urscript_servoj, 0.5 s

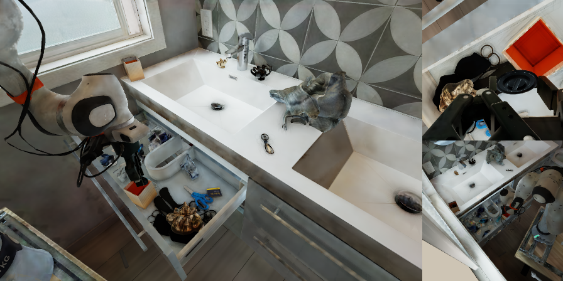R joints 26 14 -29 -155 -11 159 55, 352 -54 -118, -17 -19 -97, 70 67 -25, 48. Camera 106 -475 434, 63 36 -69, 46 -89 -5
servoj([0.4552, 0.2436, -0.5042, -2.7107, -0.1955, 2.7672, 0.9517])
rq_move(107)

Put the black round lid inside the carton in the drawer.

servoj([0.4732, 0.2176, -0.4739, -2.7356, -0.1575, 2.7497, 0.9821])
rq_move(138)
